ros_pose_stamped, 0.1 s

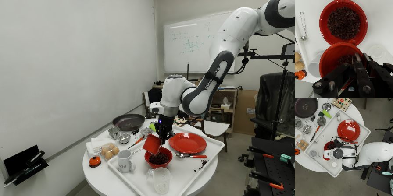R 604 134 198, 21 3 -98, -92 35 -18, 10. Camera 316 720 617, 50 -82 -27, -86 -51 -5
pose: {position: {x: 0.6042, y: 0.1340, z: 0.1984}, orientation: {x: -0.569, y: 0.816, z: -0.048, w: 0.092}}
gripper: {position: 0.0103}

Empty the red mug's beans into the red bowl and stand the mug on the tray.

pose: {position: {x: 0.6175, y: 0.1486, z: 0.1931}, orientation: {x: -0.569, y: 0.815, z: -0.022, w: 0.111}}
gripper: {position: 0.0004}
